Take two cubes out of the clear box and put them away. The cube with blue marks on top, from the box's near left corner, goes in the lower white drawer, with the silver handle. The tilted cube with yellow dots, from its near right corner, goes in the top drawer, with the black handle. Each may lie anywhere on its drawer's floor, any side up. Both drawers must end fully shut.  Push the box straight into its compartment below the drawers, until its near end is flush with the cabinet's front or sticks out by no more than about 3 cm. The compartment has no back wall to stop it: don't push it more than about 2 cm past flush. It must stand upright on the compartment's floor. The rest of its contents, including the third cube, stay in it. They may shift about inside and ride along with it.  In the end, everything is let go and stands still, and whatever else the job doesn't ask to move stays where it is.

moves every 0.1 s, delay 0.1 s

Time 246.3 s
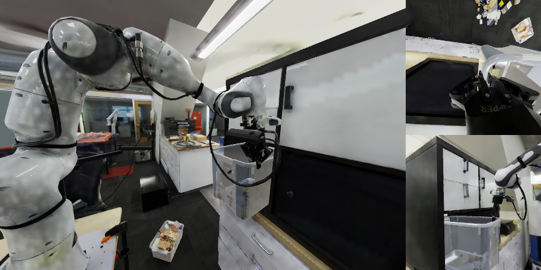C508 R559552373518598512443500582016e432464337

R480495509499509498490
R474495513500511497490
R475501509503508495490
R478507502507504494490
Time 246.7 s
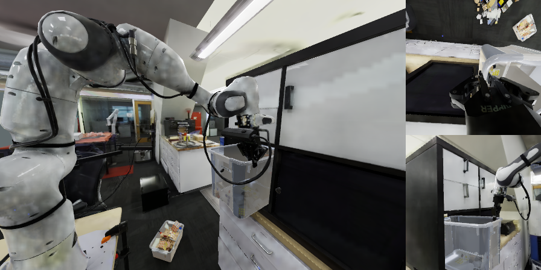C508 R554551374521597510448502586016e428461336

R479513495507502493490
R479516492507502492490
R478516492507501492490
R478516492507501492490
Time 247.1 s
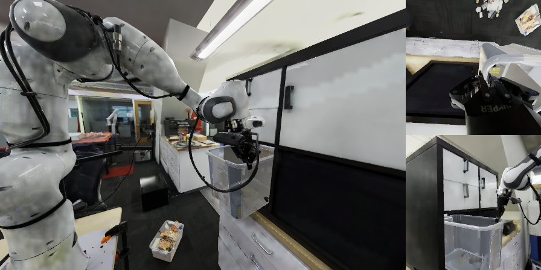C508 R549553373529595514450502587016e421458333

R479515492507501492490
R480515493506501492490
R484513495505501494490
R487510498504500495490
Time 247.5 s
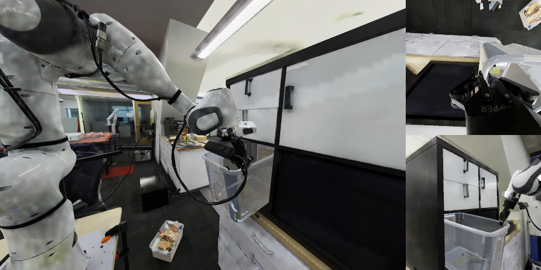C508 R543557370537591518451502587016e415455330

R492509499503500498490
R495508500
R496508501
R497509501
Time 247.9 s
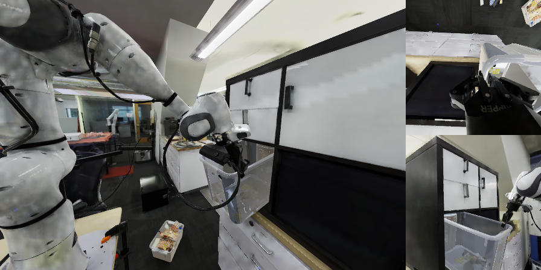C508 R541559368540589520452502588016e413455328

R497508501
R498508502
R498507502
R499507502
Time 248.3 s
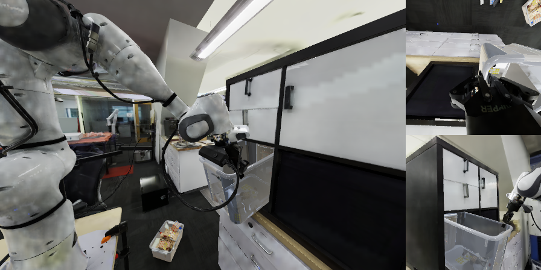C508 R540560368541589520452502588016e412455328

R499507502
R499507502
R499507502
R499506502
R499506502
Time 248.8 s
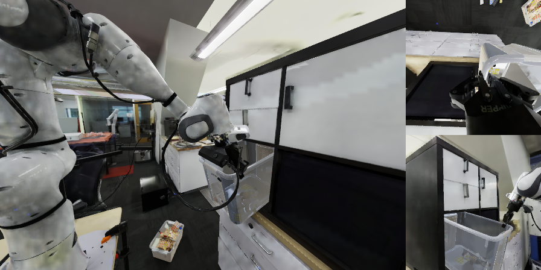C508 R540560368541589521451502587016e412455328

R499503501
R500499500500500500490
R500499500500500500527
R500499500500500500527
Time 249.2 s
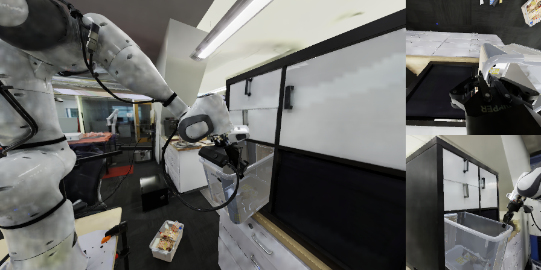C508 R540560368541589521451502587016e412455328

R500499500500500500527
R500499500500500500519
R501498500500500500510
R501498499
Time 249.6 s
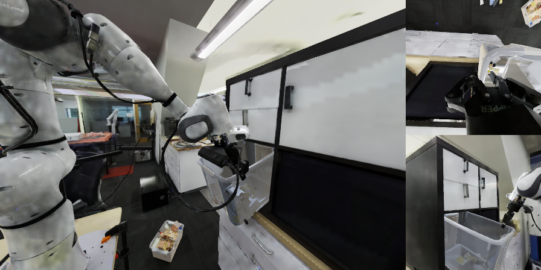C508 R540560368540589521451502587044e412455328

R501498499
R501498499
hold
hold
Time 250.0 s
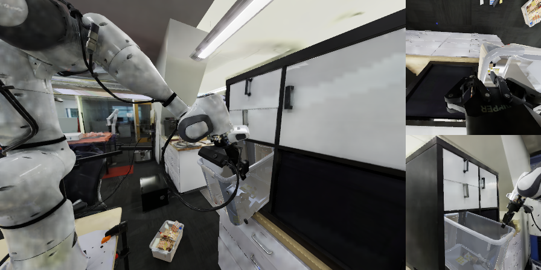C508 R540560368540589521451502587043e412454328

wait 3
R505482505501500500500
R510464510502499499500
R513453525502498501500
R514449537501497503500
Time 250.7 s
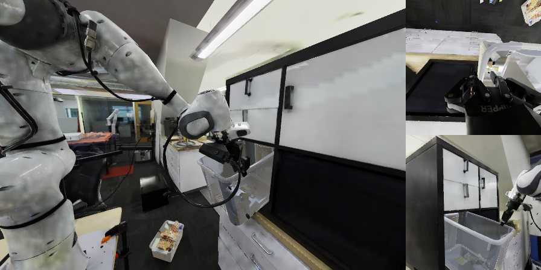C508 R541555370541588523450501586043e411454328

R514463548502499505500
R515479554502501507500
R514505560502502510500
R515526564502503513500
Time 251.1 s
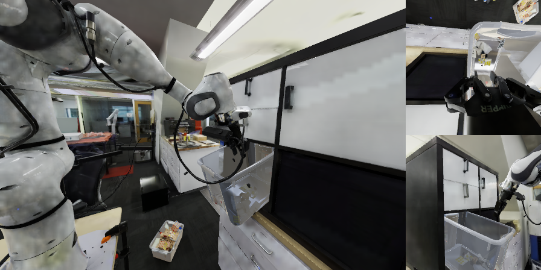C508 R542542383537589527447496585043e411454329

R518538552500504512500
R520542540500503510500
R520535523500503507500
R519525512500503505500
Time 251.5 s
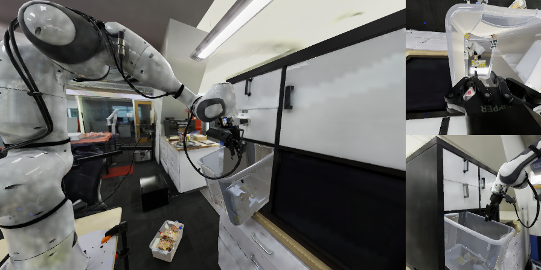C508 R544550396528592526448492585043e420458336

R514514507500503504500
R510506505501503503500
R508503504501503502500
R507503503501503502500
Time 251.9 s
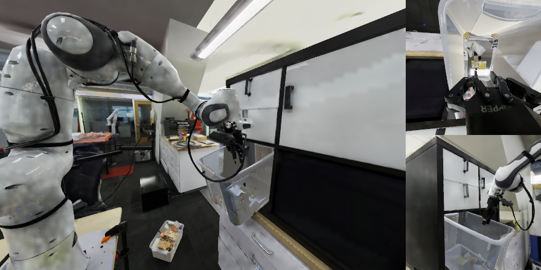C508 R547554398526593525448492585043e424460339

R506505502501503502500
R505506502501503502500
R505505502
R504504502
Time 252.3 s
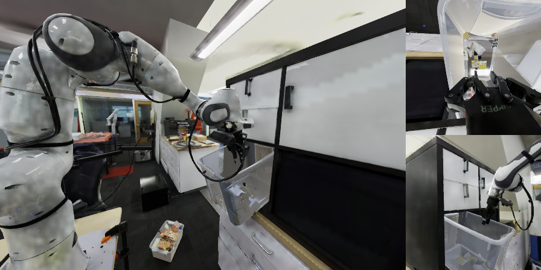C508 R547554398526593525450491586043e425460339

R503502503
R501500502
R500499502
hold
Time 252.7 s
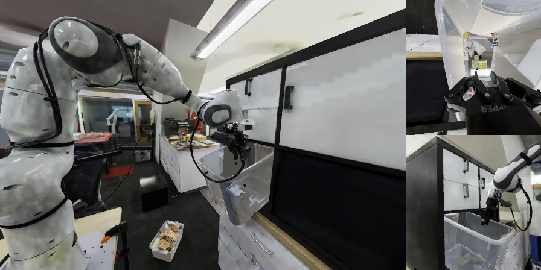C508 R549555399526593525451490587043e426461340

hold
hold
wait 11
R492521513499499506500
R485543527498498513500
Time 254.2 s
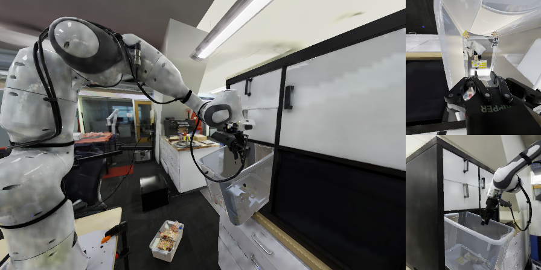C508 R548555399525594525451490586043e427462340

R478575539496498521500
R478599546494498525500
R485603540494496524500
R492598531494493522500
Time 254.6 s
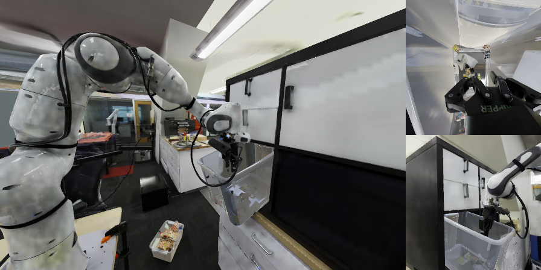C508 R537574408503598522451483585043e434467346

R492590526497491521500
R490582525500489521500
R494563521502492517500
R499547517502496512500
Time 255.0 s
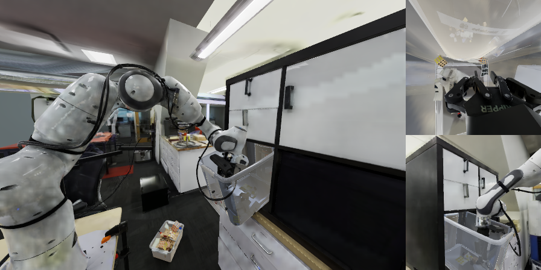C508 R529601415478596517449474582043e448482354

R505530512501498507500
R507518509501499503500
R507509507
R506505505
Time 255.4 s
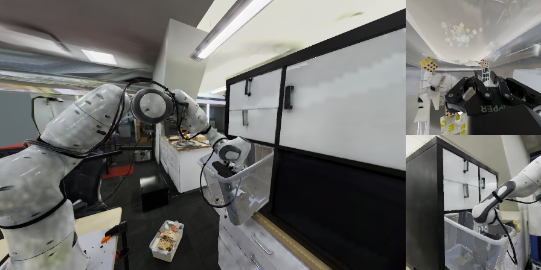C508 R528610418470594517451469581043e454491357

R505504504
R505505503
R504506502
R504506502
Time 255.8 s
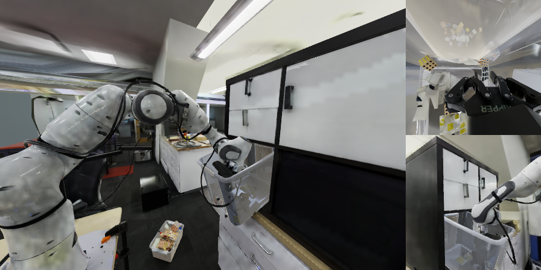C508 R529610418470594518451469581043e455492357

R503505501
R502503501
hold
hold
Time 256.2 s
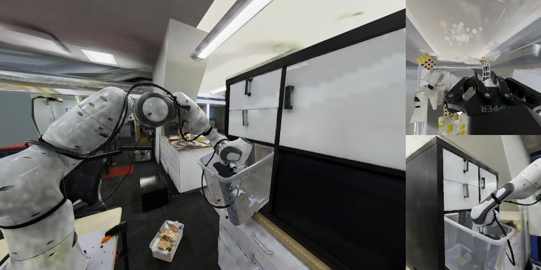C508 R530612419470594518450469581043e455494357

hold
hold
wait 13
R494508501500499504500
R489516504501499507500
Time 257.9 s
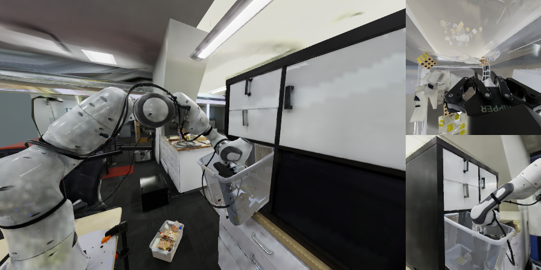C508 R530612419470594518450468581043e456494357

R488522506501499509500
R490527508502499509500
R494526510502499508500
R497522511502500507500
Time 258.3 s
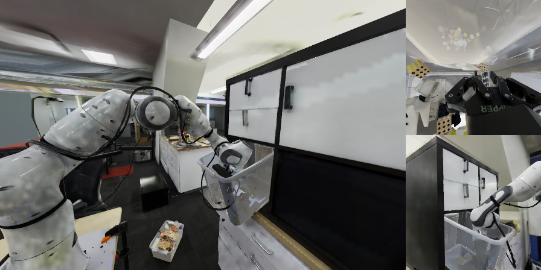C508 R524616419461591517452464580043e457497358

R499517511502500505500
R500514510502501504500
R501511509502501503500
R501509507501501503500
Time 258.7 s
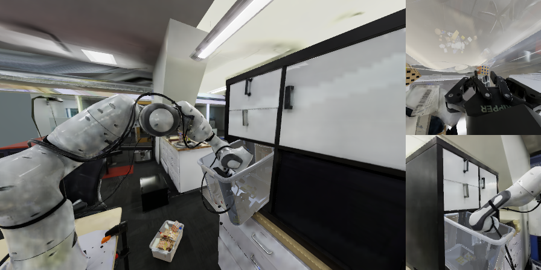C508 R522620420457588517454462580043e459501359

R503507506
R504505506
R505505506
R505504506
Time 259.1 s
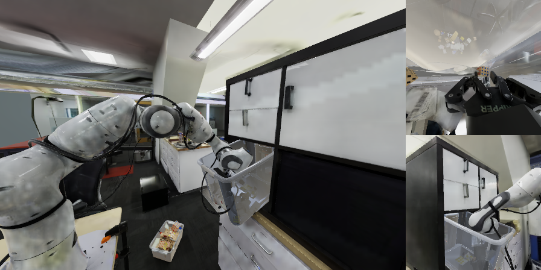C508 R521621420455588517454461580043e459502359

R505505506
R505505506
R504505504
R503504502
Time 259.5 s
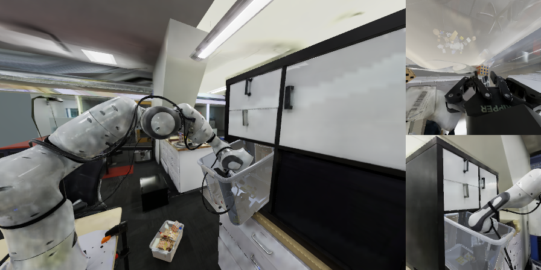C508 R522622421455587518454460579043e460504359

R502502501
hold
hold
hold
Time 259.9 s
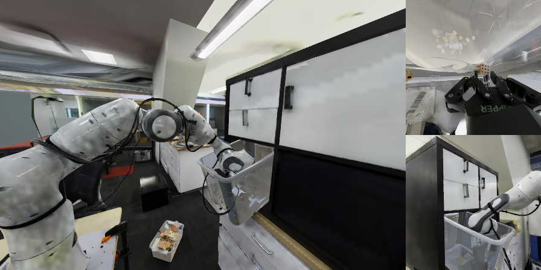C508 R522623422454587519456459580043e461505358

hold
hold
hold
R501500499500499499460
R501500499500499499460
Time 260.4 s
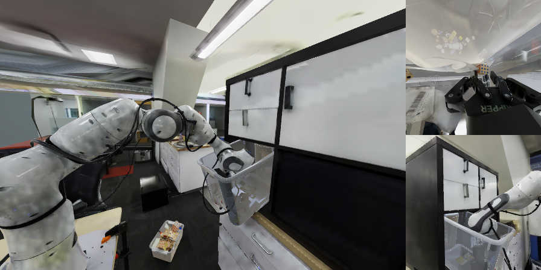C508 R522622422454587519456459580042e461505359

R501500499500500499460
R500501499500500500469
R499501499500500500469
R499501499500500500469
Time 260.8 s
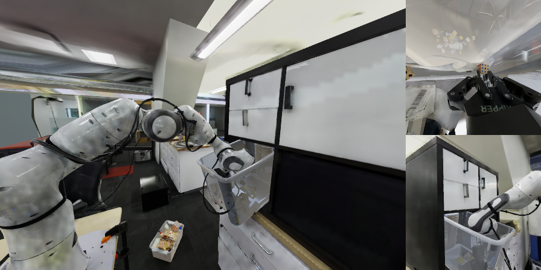C508 R522622422455587519455459580030e461505358

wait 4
R509490497500506498490
R520480495501511496490
R524472495501514495490
R525466495502514494490
R518469498502512495490
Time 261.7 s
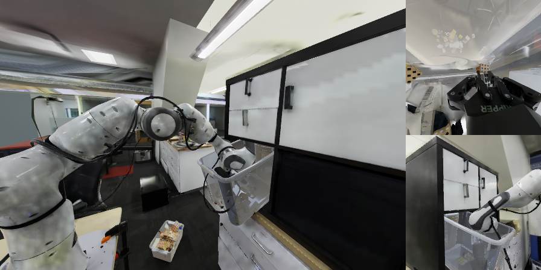C508 R527619421459589521460461583030e461503357

R505474500501508498490
R496483501501505500490
R494490502501503501490
R494494501501503501490
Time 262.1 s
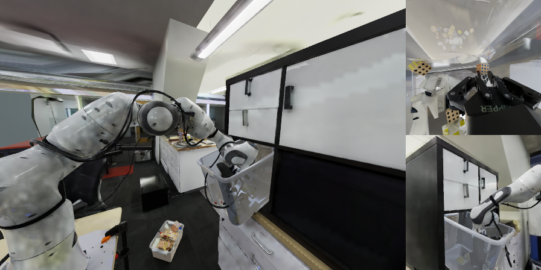C508 R531613421464590524464462585030e460499356

R494495502
R495495502
R495494502
R496494501
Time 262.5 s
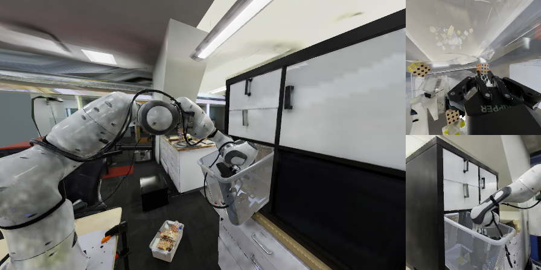C508 R531613421463589525465462586030e459499355

R497495500
R498497499
hold
hold
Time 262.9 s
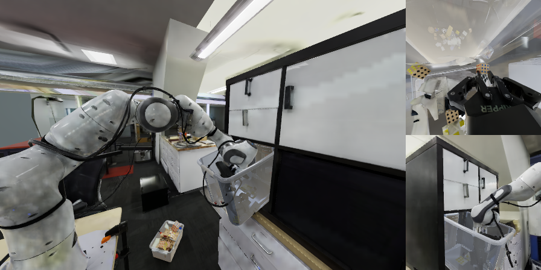C508 R530611421463589526467461586030e458497356

hold
R501502501
hold
R501501501
R501501501
R502501501
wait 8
R507477503500506498490
R513453506500512496490
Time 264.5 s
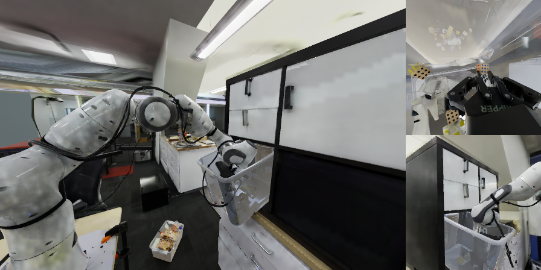C508 R530611421464589526467461586029e458496355

R517422507500519494490
R516397506500523493490
R511395501499520492490
R504405495498516492490
